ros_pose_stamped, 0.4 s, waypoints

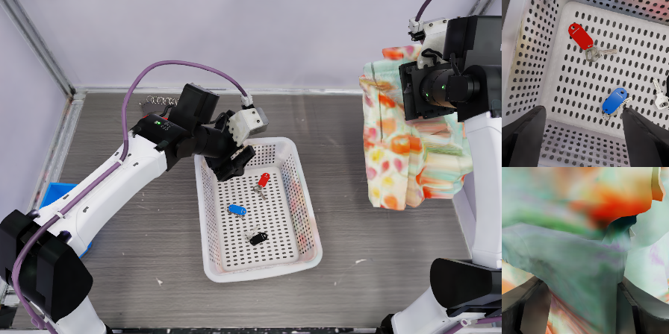R 418 -343 337, 69 -14 -71, 8 -96 27, 44. L 379 21 191, 30 -64 -71, -92 -40 -3, 61. Camera -11 -2 841, 49 -1 -87, 0 -100 1
right_pose: {position: {x: 0.4177, y: -0.3433, z: 0.3367}, orientation: {x: 0.921, y: 0.087, z: 0.362, w: 0.111}}
right_gripper: {position: 0.0436}
left_pose: {position: {x: 0.3786, y: 0.0209, z: 0.1914}, orientation: {x: 0.769, y: -0.512, z: 0.326, w: 0.200}}
left_gripper: {position: 0.0614}

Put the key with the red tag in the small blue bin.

right_pose: {position: {x: 0.4301, y: -0.3362, z: 0.3292}, orientation: {x: 0.923, y: 0.111, z: 0.358, w: 0.089}}
right_gripper: {position: 0.0000}
left_pose: {position: {x: 0.3671, y: 0.0190, z: 0.1876}, orientation: {x: 0.766, y: -0.528, z: 0.300, w: 0.212}}
left_gripper: {position: 0.0599}
